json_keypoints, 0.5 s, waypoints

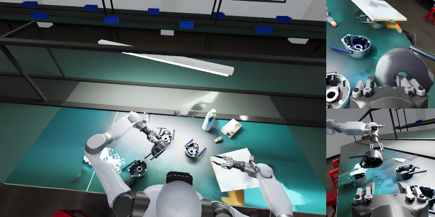R 362 -304 246, 33 91 -25, 89 -39 -25, 55. L 479 98 193, -31 -73 -61, -95 21 23, 46. Camera -94 58 1240, 67 3 -74, 8 -100 3
{"right": {"points": [322.9, -413.1, 275.9, 328.8, -289.3, 255.0, 395.2, -318.2, 236.5]}, "left": {"points": [516.9, 186.1, 265.9, 448.0, 105.5, 200.7, 510.9, 91.4, 185.3]}}

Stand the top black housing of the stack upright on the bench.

{"right": {"points": [394.1, -282.8, 247.3, 370.5, -162.1, 249.3, 422.1, -163.7, 234.8]}, "left": {"points": [417.8, 105.0, 253.7, 392.8, -11.9, 239.6, 409.5, -12.3, 227.8]}}
